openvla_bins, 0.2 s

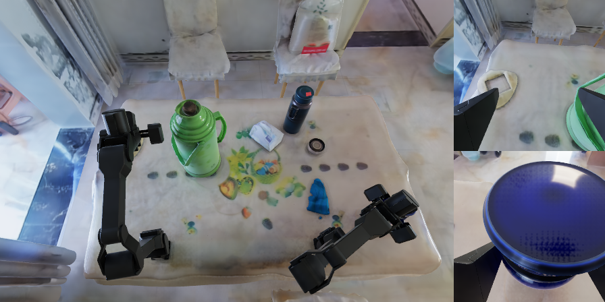R 584 209 848, 73 6 68, 34 83 -44, 70. L -306 -69 825, -13 -35 93, 99 -13 9, 86. Camera 976, -1 -47 -88

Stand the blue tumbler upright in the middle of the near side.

128 126 124 128 128 128 185 128 128 128 128 128 128 255
